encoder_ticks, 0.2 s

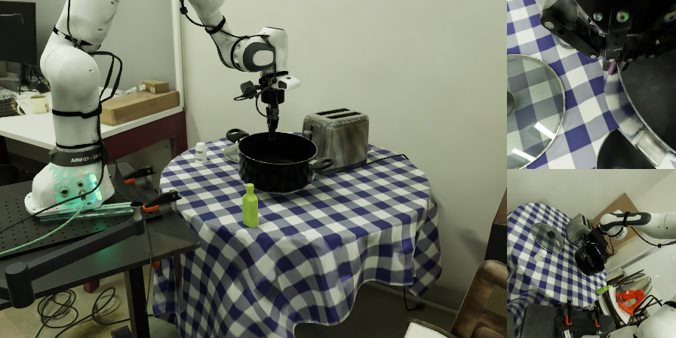R joints 0 27 1 -115 -2 141 28, 603 9 140, -2 1 -100, -44 -90 0, 4. Camera -207 -1185 609, 49 79 -38, 85 -53 0
2047,2351,2056,738,2029,3654,2369,4

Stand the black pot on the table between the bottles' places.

2090,2285,2055,632,2015,3704,2431,0
